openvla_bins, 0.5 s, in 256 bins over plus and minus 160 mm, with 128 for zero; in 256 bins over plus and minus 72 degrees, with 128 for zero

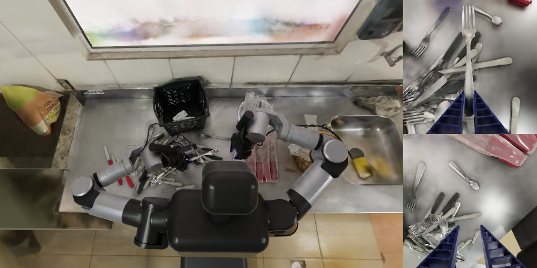R 153 97 1099, -16 44 88, 41 84 -35, 35. L -54 130 1168, 59 13 79, 34 86 -39, 15. Camera 1219, -2 -39 -92

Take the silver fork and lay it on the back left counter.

235 149 109 134 129 102 87 36 130 127 121 113 103 0
